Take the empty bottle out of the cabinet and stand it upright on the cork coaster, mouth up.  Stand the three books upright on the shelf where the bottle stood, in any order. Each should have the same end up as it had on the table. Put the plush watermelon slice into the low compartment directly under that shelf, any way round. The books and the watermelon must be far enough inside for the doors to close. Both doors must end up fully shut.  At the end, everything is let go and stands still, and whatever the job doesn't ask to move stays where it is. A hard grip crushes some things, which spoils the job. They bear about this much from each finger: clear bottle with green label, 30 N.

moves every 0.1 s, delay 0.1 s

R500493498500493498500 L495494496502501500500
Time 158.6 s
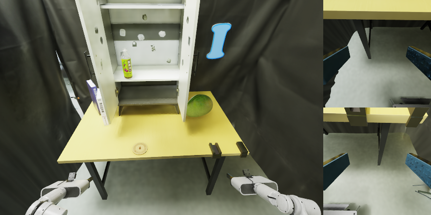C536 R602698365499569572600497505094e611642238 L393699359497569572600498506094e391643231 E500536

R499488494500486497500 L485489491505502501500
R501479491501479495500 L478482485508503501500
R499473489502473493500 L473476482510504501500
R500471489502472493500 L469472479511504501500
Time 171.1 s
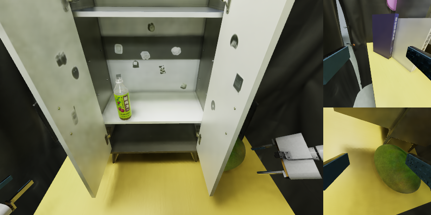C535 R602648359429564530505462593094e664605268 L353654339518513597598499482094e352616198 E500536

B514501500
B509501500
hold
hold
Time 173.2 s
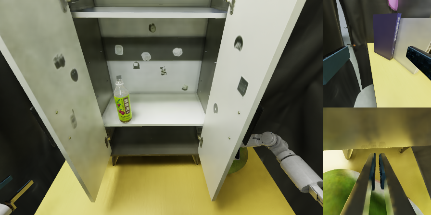C535 R565673396448571548524458588005e625618290 L355652337519513597598499481094e353614196 E500536

R523511465496504497500
R533507456494505496500
R539503450493506495500
R548503452491508494500
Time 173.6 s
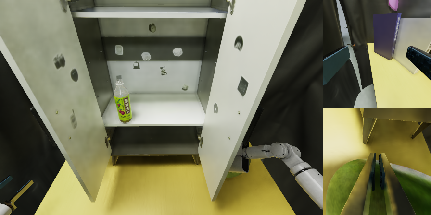C535 R575678380455577546529464588005e635620280 L355652337519513597598499481094e353614197 E500536

R552503456490511494500
R553502464492511494500
R552502470492510495500
R537499481494508497500
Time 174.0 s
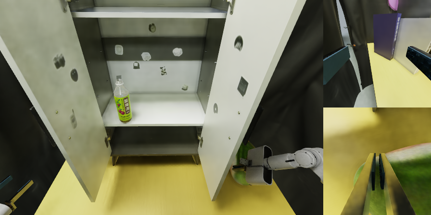C535 R597678363469585541540473587005e650616269 L355652337519513597598499481094e353614197 E500536

R523496489497506498500
R507481495499505499500
R496468499500505500500
R496461504501506501500
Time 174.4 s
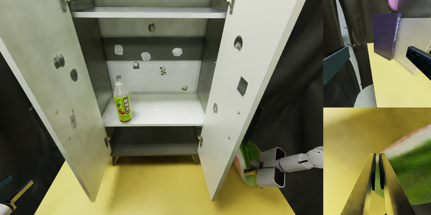C535 R604673358474588540548476584005e656612267 L355652337519513597598499481094e353614197 E500536

R498460506501506501500
R509468515501509501540
R520477523501512502540
R535488533500517503540e500492513
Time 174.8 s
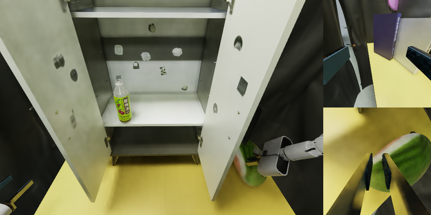C535 R607657365478587545561476576029e656608273 L355652337519513597598499481094e353614197 E500536

R544496540500520503540e496494515
R546495542500523503540
R545492540500526504539
R533490530500522504526
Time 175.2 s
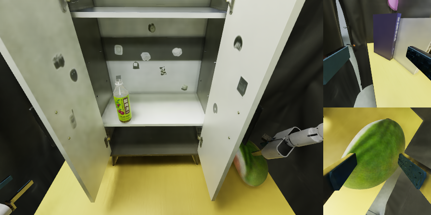C535 R625655380489587549582480554075e654606279 L355652337519513597598499481094e353614197 E500536

R521491520500517503512
R510496509500508501500
R502498503
hold
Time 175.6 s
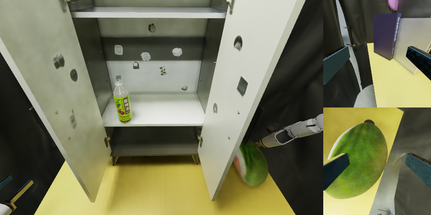C535 R633652387496586551591482537094e651605284 L355652337519513597598499481094e353614197 E500536

hold
hold
R504503513502505501460
R508506526505509502460
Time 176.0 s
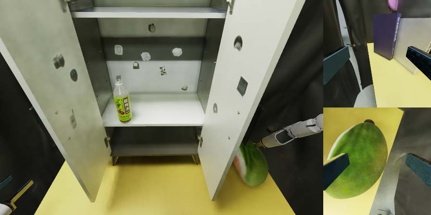C535 R633653388497586551592483535089e650605285 L355652337519513597598499481094e353614197 E500536

R512513541508513503460
R515520552509518505460
R510527541508517505460
R506532529506514504464
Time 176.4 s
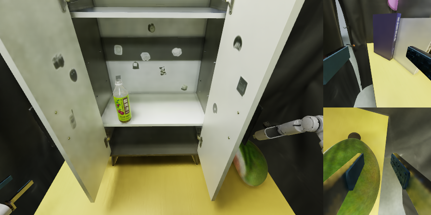C535 R638659406504580560598486513037e640609290 L355652337519513597598499481094e353614196 E500536

R500538515504512503477
R495542505502511503490
R485531503501508503500
R478515504501506502500
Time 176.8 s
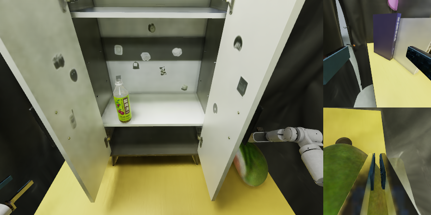C535 R638675412511577562599490494006e629614293 L355652337519513597598499481094e353614197 E500536

R462506506504504500500
R449502507506503499500
R450502503506500498500
R456500500505499497500
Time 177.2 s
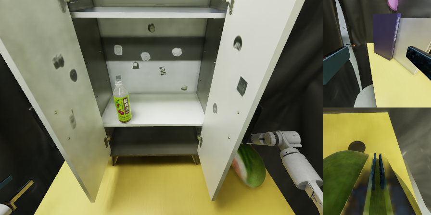C535 R619677415515572568599492487005e618620292 L355652337519513597598499481094e353614196 E500536

R476493499507499495500
R493486500510499494500
R504473501513500492500
R509460502515501491500e493516480
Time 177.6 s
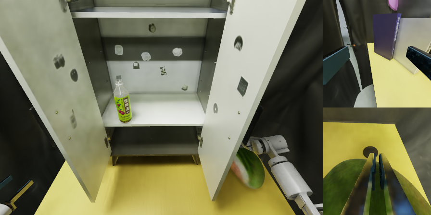C535 R613671414520560577598485486005e612626285 L355652337519513597598499481094e353614196 E500536

R505464492514502490500e488519474
R501473481512503490500
R492479464511503489540
R487486447511503488540
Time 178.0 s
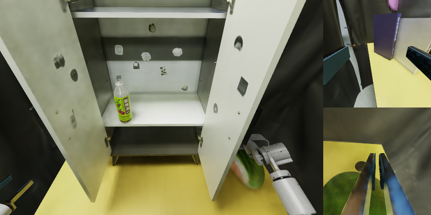C535 R616656407532539587594473477015e606634270 L355652337519513597598499481094e353614196 E500536

R483495439508503488540
R482501438506504489540
R481505439504504490540
R481507440502503489539
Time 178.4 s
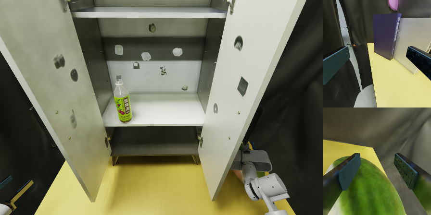C535 R609655381542523588587461468068e593641244 L355652337519513597598499481094e353614196 E500536

R481512439499502489526
R481516439497501489512
R481521440494500490500
R482525442491500490500
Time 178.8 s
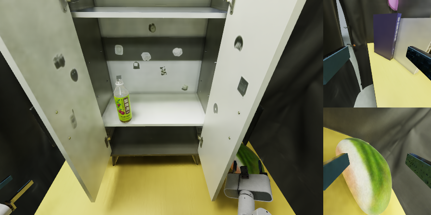C535 R601662355547519586579447469094e584639222 L355652337519513597598499481094e353614196 E500536

R486523456491499493500
R491518470492498495500
R496511484496499497500
R499503495
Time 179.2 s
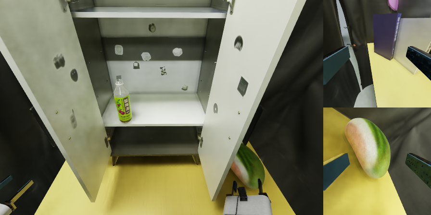C535 R597669342547524585575438476094e583636211 L355652337519513597598499481094e353614197 E500536

hold
hold
hold
R508511503497503500500
R517521506495505500500
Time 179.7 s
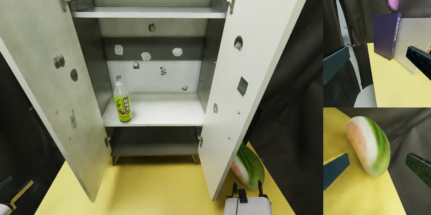C535 R597670341548524584574437476094e582635211 L355652337519513597598499481094e353614196 E500536

R525526505492506501500
R531528503490507501500
R528518498490505502500e510505510
R522506493491503503500e517504501
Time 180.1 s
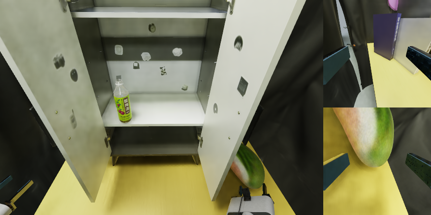C535 R608680343555535576572434478094e582637217 L355652337519513597598499481094e353614196 E500536

R518507497493502503500
R514512503495501503500
R509514515497500502500
R504515525
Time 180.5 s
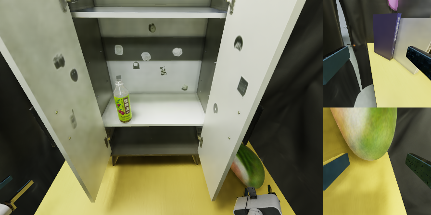C535 R615685344555545570575436483094e586639222 L355652337519513597598499481094e353614197 E500536

R502511529
R502507528
R502504524
R501501519
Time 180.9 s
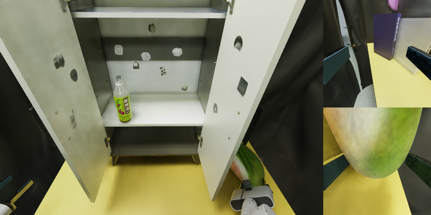C535 R616689355555545570574435483094e587641232 L355652337519513597598499481094e353614196 E500536

R500500510
R500500502
hold
hold
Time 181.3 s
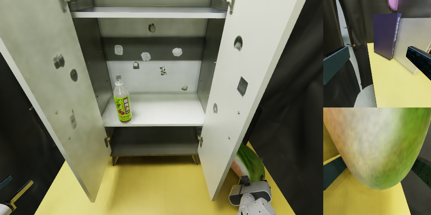C535 R617689358555545571574435483094e587641235 L355652337519513597598499481094e353614196 E500536

R500500500500500500460
R500500500500500500460
R500500500500500500460
R500500500500500500460
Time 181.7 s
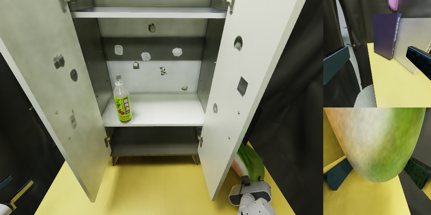C535 R617689358555544571574435483063e587641235 L355652337519513597598499481094e353614196 E500536

R500500500500500500460
R500501500500500500460
R500500500500500500463
R500500500500500500477
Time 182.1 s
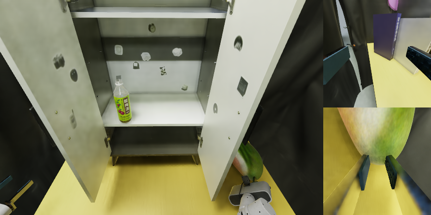C535 R617689358555545571574435483017e587641235 L355652337519513597598499481094e353614196 E500536

R500500500500500500490
hold
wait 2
R501498497500500499540
R503496494500500497540
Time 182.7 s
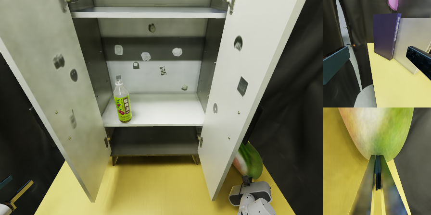C535 R617689358555545571574435483009e587641235 L355652337519513597598499481094e353614196 E500536

R505495494500500496540
R506494495500500495540
R506494496500500495540
R506495496500500495540
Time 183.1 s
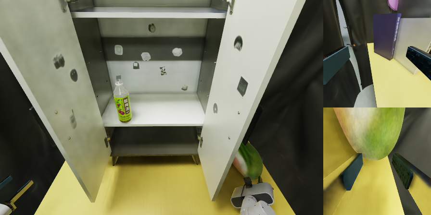C535 R619686355558540571569430483062e587641233 L355652337519513597598499481094e353614196 E500536

R505496498500500496532
R504497501500500498519
R502499502500500499506
hold
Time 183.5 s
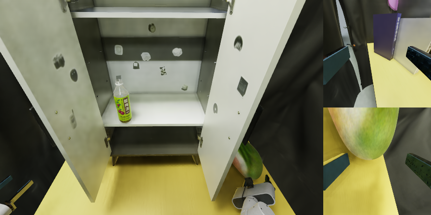C535 R620685355560538571567428483094e587641233 L355652337519513597598499481094e353614196 E500536

hold
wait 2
R501504504
R502508508
R502508513
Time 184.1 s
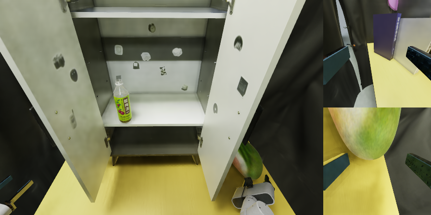C535 R621687356560539570567427483094e587641235 L355652337519513597598499481094e353614196 E500536

R502507517
R502503518
R502500517
R501500516
